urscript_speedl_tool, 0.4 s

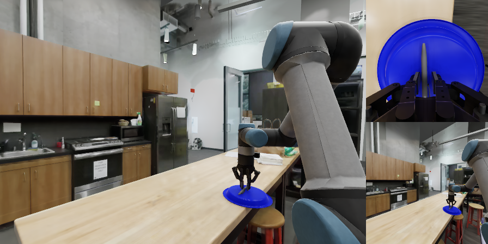R 309 337 847, 0 100 -1, 79 -1 -61, 21. Camera 386, 0 4 100, 100 -2 0

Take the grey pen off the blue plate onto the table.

speedl(in_tool([-0.005, 0.000, -0.041, 0.01, 0.01, 0.00]), a=5)
rq_move(158)
